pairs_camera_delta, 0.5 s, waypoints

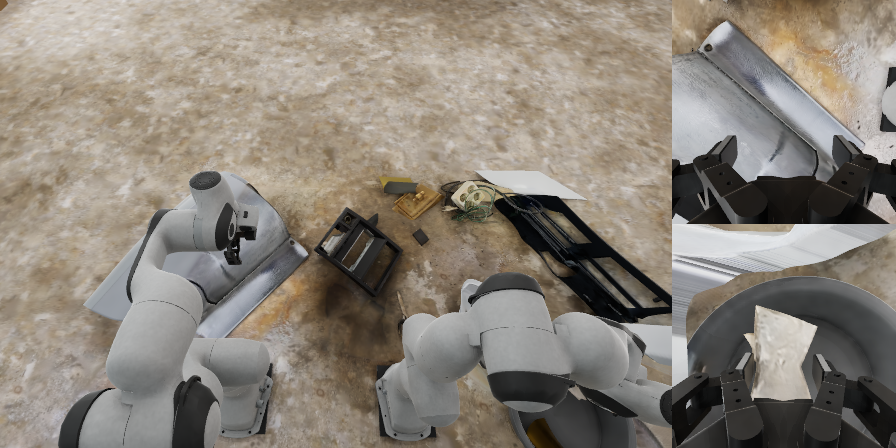R 701 460 996, 9 30 95, 88 43 -22, 52. L -289 75 1051, 0 53 85, 1 85 -53, 85. Camera 1246, 2 -54 -84

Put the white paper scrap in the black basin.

R: position x=+2 y=+54 z=+79 rotation rx=-1.0 ry=+1.0 rz=-0.5 grip=-40
